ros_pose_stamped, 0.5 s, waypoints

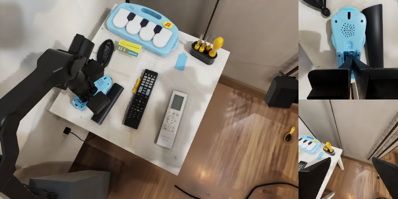R 352 -318 300, 78 -3 -63, -3 -100 1, 86. L 353 220 42, 0 -2 -100, -63 -77 2, 0. Camera 154 0 762, 26 2 -96, 8 -100 0
right_pose: {position: {x: 0.3523, y: -0.3176, z: 0.2997}, orientation: {x: 0.901, y: -0.012, z: 0.433, w: 0.009}}
right_gripper: {position: 0.0860}
left_pose: {position: {x: 0.3529, y: 0.2202, z: 0.0417}, orientation: {x: 0.942, y: -0.336, z: 0.006, w: 0.011}}
left_gripper: {position: 0.0000}

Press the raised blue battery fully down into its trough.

right_pose: {position: {x: 0.3523, y: -0.3178, z: 0.2999}, orientation: {x: 0.901, y: -0.012, z: 0.434, w: 0.009}}
left_pose: {position: {x: 0.3524, y: 0.2204, z: 0.0383}, orientation: {x: 0.942, y: -0.336, z: 0.005, w: 0.011}}
